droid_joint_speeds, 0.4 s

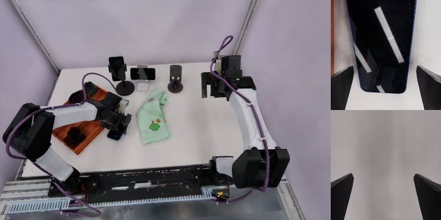R joints -3 66 67 -47 -2 -1, 301 -313 230, 70 0 -72, 0 -100 0, 86. L joints -32 93 50 -26 -3 -7, 264 147 23, 32 -14 -94, -41 -91 0, 86. Camera -203 -71 835, 57 -4 -82, -7 -100 0

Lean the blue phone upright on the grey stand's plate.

[0.00, 0.00, 0.00, 0.00, 0.00, 0.00, 0.00, 0.00, 0.00, 0.00, 0.00, 0.00, 0.00, 0.00]
